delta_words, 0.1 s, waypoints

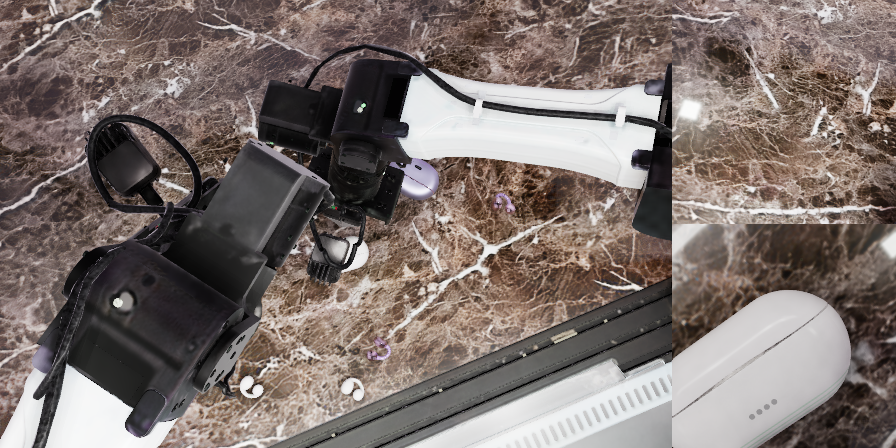R 6 732 146, -11 96 -27, -95 -2 31, 0. L -130 529 104, -30 84 46, 78 -6 62, 40. Camera 753, 0 98 19, 100 0 0

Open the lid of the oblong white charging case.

R right 2 down 3 near 1 tipaway 1 L up 1 tipaway 0 open 1
